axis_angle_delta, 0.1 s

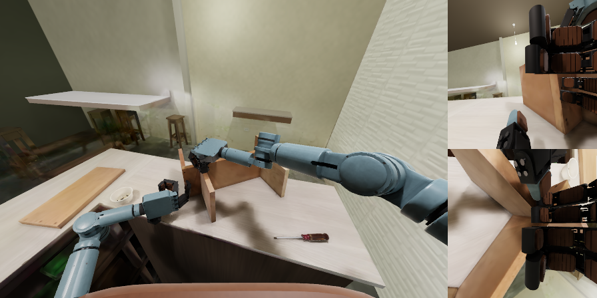R 540 101 175, 1 2 -100, -85 -53 -1, 0, tips -73 -89 89, -68 -95 101, -41 -92 86, -14 -82 62, 5 -92 53. L 511 233 85, 95 32 -2, 32 -91 28, 85, tips -77 66 113, -93 162 114, -70 177 111, -12 82 59, 8 91 53. Base. Camera 50 1 561, 86 0 -50, 0 -100 0

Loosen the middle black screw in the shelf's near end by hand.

right position: 0.0 0.0 0.0; thumb: 0.0 0.0 0.1; index: 0.0 -0.1 0.1; middle: 0.0 0.0 0.0; ring: 0.0 0.0 -0.1; little: 0.0 0.0 -0.1
left position: 0.0 0.0 0.0; rotation: 0.03 -0.97 0.25 0.1; gripper: 8.3; thumb: 0.0 0.1 0.0; index: 0.0 0.0 0.0; middle: 0.0 0.0 0.0; ring: 0.0 0.0 0.1; little: 0.0 0.0 0.0
base: 0.0 0.0 0.0
